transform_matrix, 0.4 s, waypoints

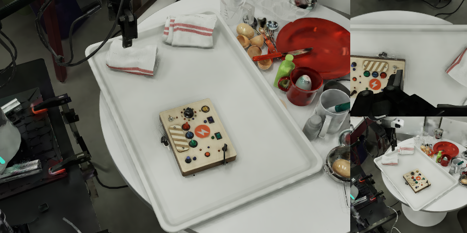R 368 -8 324, -10 1 -100, -3 100 1, 84. Camera 201 -725 1060, 22 52 -83, 92 -39 0
matrix: -0.995 -0.026 -0.097 0.368 -0.027 1.000 0.012 -0.008 0.097 0.015 -0.995 0.324; gripper: 0.084

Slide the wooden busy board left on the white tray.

matrix: -0.980 -0.177 -0.088 0.379 -0.178 0.984 0.004 -0.031 0.086 0.020 -0.996 0.306
